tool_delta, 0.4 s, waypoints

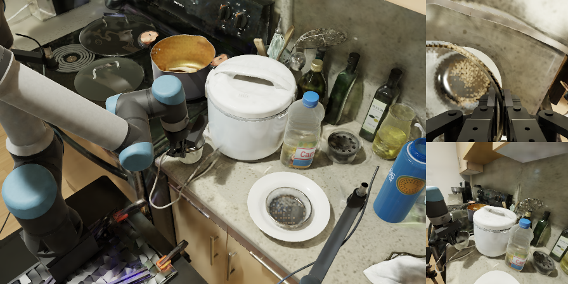R -91 902 775, 6 99 14, -38 15 -91, 4. Camera 925, 0 74 67, 100 0 0

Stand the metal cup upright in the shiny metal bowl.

R500493439500500500496
